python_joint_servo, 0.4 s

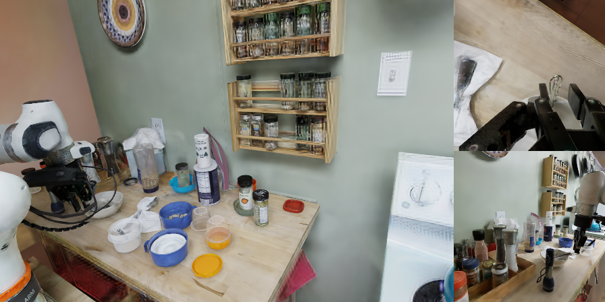R joints 24 -20 17 -170 11 157 -2, 282 209 91, 11 6 -99, -52 85 0, 25. Camera -72 -607 516, 77 53 -35, 54 -84 -8
arm.servo_j([0.414, -0.352, 0.291, -2.961, 0.194, 2.740, -0.034])
arm.gripper.move(0.025)

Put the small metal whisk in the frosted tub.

arm.servo_j([0.406, -0.272, 0.300, -2.973, 0.183, 2.844, -0.040])
